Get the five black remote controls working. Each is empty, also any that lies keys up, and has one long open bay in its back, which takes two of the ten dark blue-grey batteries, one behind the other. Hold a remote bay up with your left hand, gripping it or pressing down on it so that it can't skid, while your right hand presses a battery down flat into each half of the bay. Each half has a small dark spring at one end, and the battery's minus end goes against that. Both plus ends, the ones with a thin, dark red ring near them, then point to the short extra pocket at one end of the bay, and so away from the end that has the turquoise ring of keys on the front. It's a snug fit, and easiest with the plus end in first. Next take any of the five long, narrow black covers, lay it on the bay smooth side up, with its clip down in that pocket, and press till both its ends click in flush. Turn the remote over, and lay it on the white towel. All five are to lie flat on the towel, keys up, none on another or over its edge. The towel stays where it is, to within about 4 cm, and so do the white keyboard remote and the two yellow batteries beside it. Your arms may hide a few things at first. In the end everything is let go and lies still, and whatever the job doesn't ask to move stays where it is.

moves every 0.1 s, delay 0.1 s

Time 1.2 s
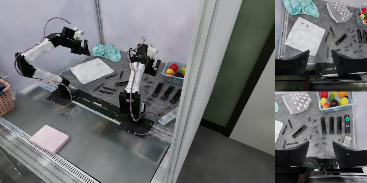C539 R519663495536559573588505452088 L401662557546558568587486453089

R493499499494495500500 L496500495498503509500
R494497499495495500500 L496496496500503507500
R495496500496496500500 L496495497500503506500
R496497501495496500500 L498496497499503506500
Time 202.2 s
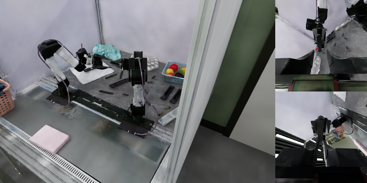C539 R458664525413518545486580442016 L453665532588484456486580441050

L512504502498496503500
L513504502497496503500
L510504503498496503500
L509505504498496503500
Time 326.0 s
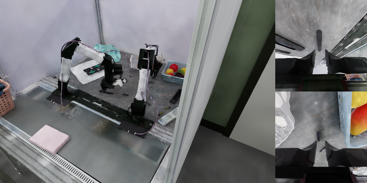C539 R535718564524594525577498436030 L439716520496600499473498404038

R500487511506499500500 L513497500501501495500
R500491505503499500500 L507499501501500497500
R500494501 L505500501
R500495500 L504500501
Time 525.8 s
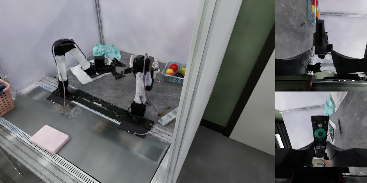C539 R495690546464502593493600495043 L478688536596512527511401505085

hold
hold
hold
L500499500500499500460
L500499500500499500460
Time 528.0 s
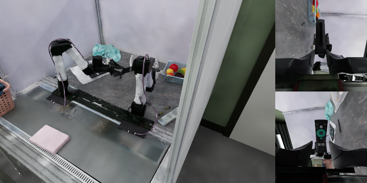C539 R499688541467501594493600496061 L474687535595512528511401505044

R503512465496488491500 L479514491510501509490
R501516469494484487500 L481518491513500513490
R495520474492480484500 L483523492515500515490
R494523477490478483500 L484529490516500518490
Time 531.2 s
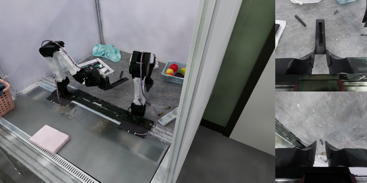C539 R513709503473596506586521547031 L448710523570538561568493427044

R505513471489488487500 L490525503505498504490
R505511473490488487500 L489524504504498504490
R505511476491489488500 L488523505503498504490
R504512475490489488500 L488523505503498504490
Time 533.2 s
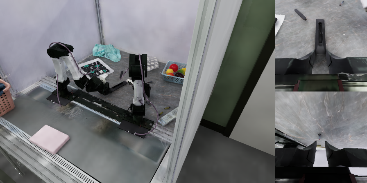C539 R516715491510599489570501572031 L445721524567537565570499428044

R500501497
hold
hold
hold
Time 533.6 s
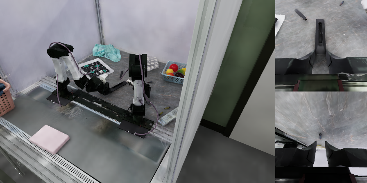C539 R516715490510599488570502572031 L445721524567537565570500428044

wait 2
R500508500 L501500500500500500514
R500514500 L500500500500500500511
R500518500 L500500500500500500511
R500516504
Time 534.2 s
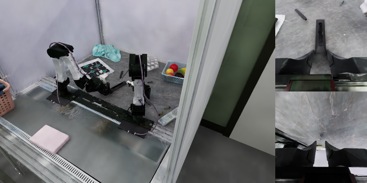C539 R516717488509598485570504572031 L445721524567537565570500428054

R501513508503500500500
R501511509504500500500
R501511509504500500500
R500509507504500500500
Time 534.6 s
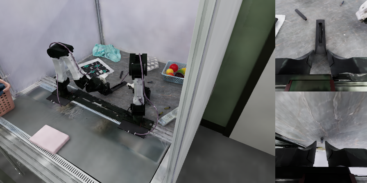C539 R516721488509598484570505572031 L445721524567537565570500429054

R500508507503500500500
R500509507503500500500
R500508507503500500500
R500506506503500500500
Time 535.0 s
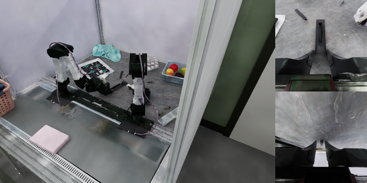C539 R516724488509598484570505572031 L445721524567537565570500429054

R500503507503500500500
R500503506503500500500
R500503506503500500500
R500503505
R500502505
R500502504
R500502504
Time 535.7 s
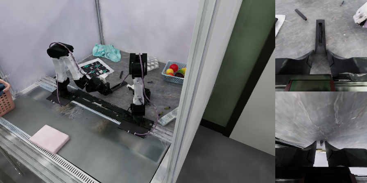C539 R517724488510598485570504572030 L445721524567537565570500429054

R499502504
R499502503
R499502504
R500502504
R499502503
R499502503
R499502503
R499502503
R499502504
R499502504502501501469
R499502503502501501469
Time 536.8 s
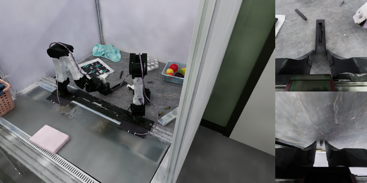C539 R517724488511598485569504572030 L445721524567537565570500429054

R497502501501501502480
R497502500500501503491
R497502500500501503491
R497502500500501503491
R496490507508501502491 L501500499500500500460
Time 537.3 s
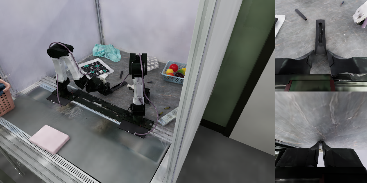C539 R518724489512598486569501572009 L445721524567537565570500429054

R496478514516501502491 L501500499500500500460
R492470521520504503491 L500500500500500500460
R489464525521508503491 L500500500500500500460
R481469524515515504491 L500500500500500500460
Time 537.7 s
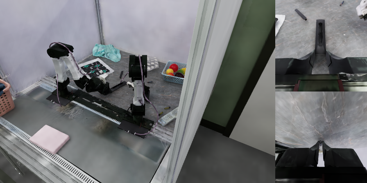C539 R517720493512599500570492571009 L445721524567537565570500428044

R474474525510522505491
R470475525507526506491
R469478522505530507491
R469479519504531508491
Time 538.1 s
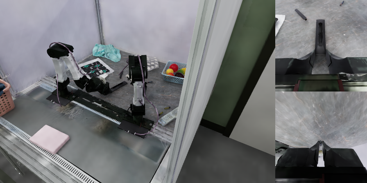C539 R511715501510599510579486559009 L445721524567537565570500428044

R468479518504532508491
R468478518504532508491
R468478519504532508491
R468480519504532507491
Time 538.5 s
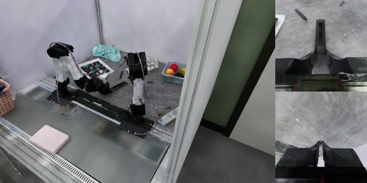C539 R502711508507599513593489536009 L445721524567537565570500428044

R468481519504532507491
R468482520504532507491
R468482520504533508491
R469483521504533508491
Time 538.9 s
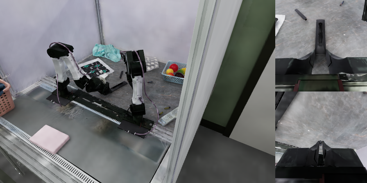C539 R493709514505599516599493510009 L445721524567537565570500428044

R468484521505532508491
R468486522505532507491
R467487523505532507491
R468487525505532507491
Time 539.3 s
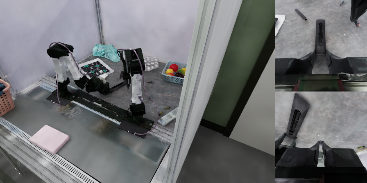C539 R483708520504598519599500484009 L445721524567537565570500428044

R469488525505532507491
R470488526506532506491
R471488526506532506491
R471488528506532506491
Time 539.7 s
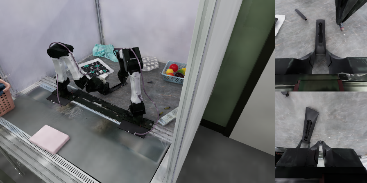C539 R473709527503598521591506459009 L445721524567537565570500428044

R474489527507532505491
R482488522506525504491
R487494517504521502491
R491497515502517500491
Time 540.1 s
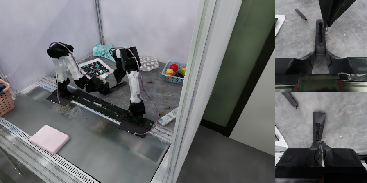C539 R465710532504597522578511439009 L445721524567537565570500428044

R493499515501514499491
R495500511500510499491
R499498506500507498491
R501496505500505498491
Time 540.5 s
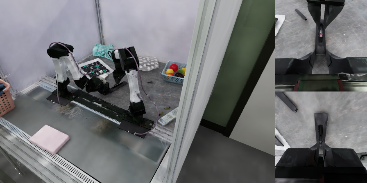C539 R462714534506598520571510431009 L445721524567537565570500428044

R501495505500504498491
R501497504500503498491
R501497504500502497491
R501494504500502498491
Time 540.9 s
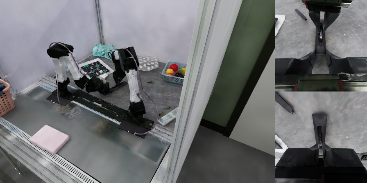C539 R463716534507598518570508429009 L445721524567537565570500428044

R501492504501502498491
R501490505502502498491
R501489505502502498491
R501489505502502498491
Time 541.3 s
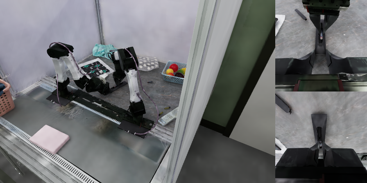C539 R463718534507598517570507429009 L445721524567537565570500428044

R501489505502502498491
R501490504
R502493501
R502496498
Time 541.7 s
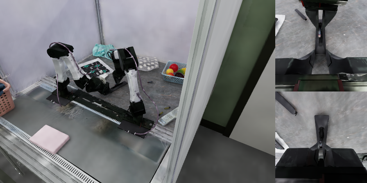C539 R462715536508598520570508429009 L445721524567537565570500428044

R502498497
R501499498
hold
hold
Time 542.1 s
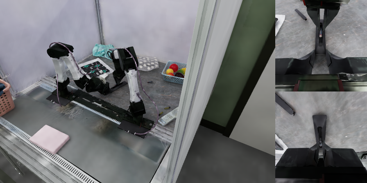C539 R463715535510598518569506428009 L445721524567537565570500428044

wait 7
R499499501
R500500502500501501491
R500500502
R499500502
hold
hold
R499499502
hold
hold
hold
R501502499
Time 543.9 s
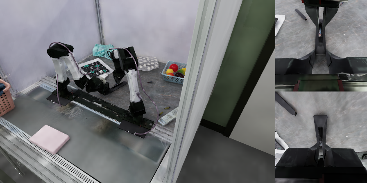C539 R463715536510598518569507428009 L445721524567537565570500428044

R500502499
R501505498
R501508497498500499491
R501510497497500499491
R502513496496500498491
R502515496496500498491
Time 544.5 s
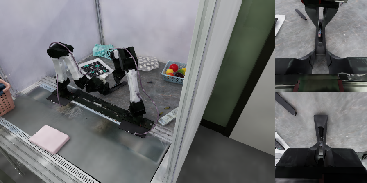C539 R462715536509598518569507428009 L445721524567537565570500428044

R502515496496500498491
R502511497497500499491
R502508498
R502506498
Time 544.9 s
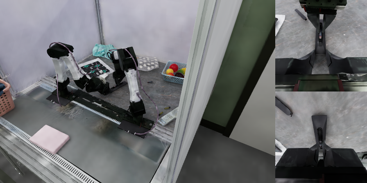C539 R463718535510598515569504427009 L445721524567537565570500428044

R501506498
R501506498
R501506498
R501505498
R501504498
R501503498
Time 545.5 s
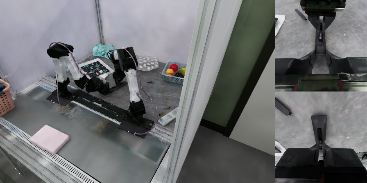C539 R463718535510598515569504427009 L445721524567537565570500428044

R501502498
R501502498
R501502497
R501502497
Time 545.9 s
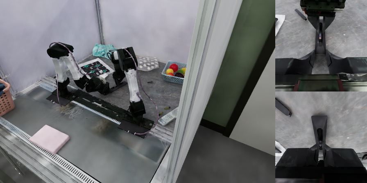C539 R463719535510598515569504427009 L445721524567537565570500428044

R501502497
R501501498
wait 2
R499500497499499499491
R497500495
R495500494499498499491
R494500493498498499491
R492500491498497499491
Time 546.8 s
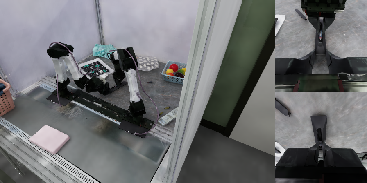C539 R463719535510598515569504427009 L445721524567537565570500428044

R491500491498496499491
R493500493499497499491
R495500495
R497500496
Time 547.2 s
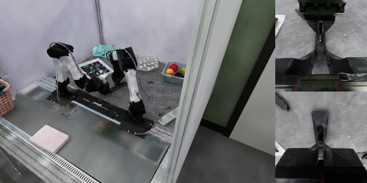C539 R461719534510598514570503429009 L445721524567537565570500429044

R498499497
R499499497
R499500497
R499499497
R499500498
hold
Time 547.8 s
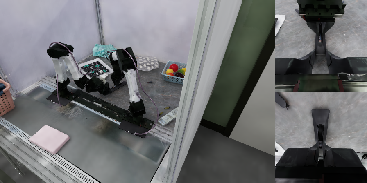C539 R460719533510598514571503430009 L445721524567537565570500429044

hold
R500499499499500499514
R500499499499500499511
R500499499499500500510
hold
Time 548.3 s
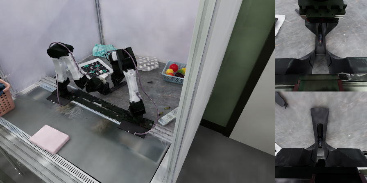C539 R460719532511599513571501430020 L445721524567537565570500428044

R501499504
R500499504
R499486506505500502500
R498473509508500504500
R498473509508500504500
R498474508508501504500
R497477508507500503500
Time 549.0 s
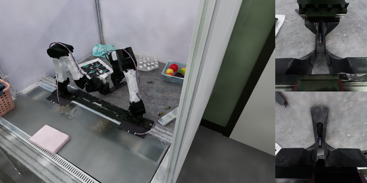C539 R460718532511598514572502430020 L445721524567537565570500428044

R498481506506500503500
R498483506505500502480
R499483506505501502480
R498484506505501502488
